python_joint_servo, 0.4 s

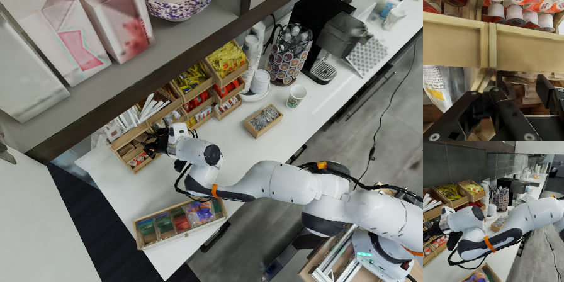R joints 34 73 -15 -44 8 179 9, 878 445 200, 81 33 -48, -37 93 2, 43. Camera 390 517 1037, 33 -29 -90, -65 -76 0
arm.servo_j([0.589, 1.280, -0.263, -0.772, 0.133, 3.117, 0.152])
arm.gripper.move(0.043)

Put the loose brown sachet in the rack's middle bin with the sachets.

arm.servo_j([0.586, 1.292, -0.266, -0.752, 0.127, 3.118, 0.146])
arm.gripper.move(0.018)
